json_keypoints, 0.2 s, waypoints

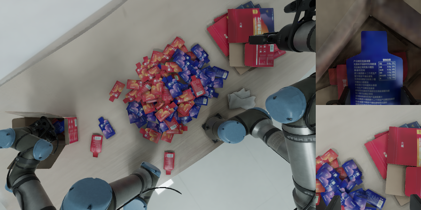R 294 -541 439, 40 -22 -89, -49 -87 0, 88. L 588 478 81, 0 0 -100, -100 -2 0, 65. Camera 302 -66 999, 4 -3 -100, -60 -80 0
{"right": {"points": [246.3, -514.7, 545.9, 320.2, -494.3, 439.1, 267.3, -587.9, 438.7]}, "left": {"points": [588.3, 477.7, 200.9, 545.8, 477.1, 80.8, 631.2, 478.8, 81.0]}}

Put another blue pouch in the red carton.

{"right": {"points": [246.2, -514.7, 545.8, 320.1, -494.3, 438.9, 267.2, -587.9, 438.6]}, "left": {"points": [588.5, 477.9, 193.7, 565.2, 477.6, 73.8, 611.7, 478.5, 73.7]}}
